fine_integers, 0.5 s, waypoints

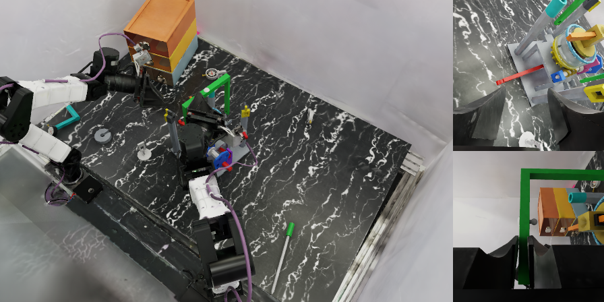R 325 23 298, 94 35 0, 1 0 -100, 14. L 333 204 160, 66 -68 -33, -49 -72 50, 60. Camera -167 -423 1105, 42 31 -85, 60 -80 1
32516,2280,29833,-13537,9403,-9488,1393,33349,20376,15986,20839,-2593,11609,6040

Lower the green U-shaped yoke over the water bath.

32604,2415,28055,-13477,9484,-9536,0,33328,20364,16004,20829,-2604,11610,5980
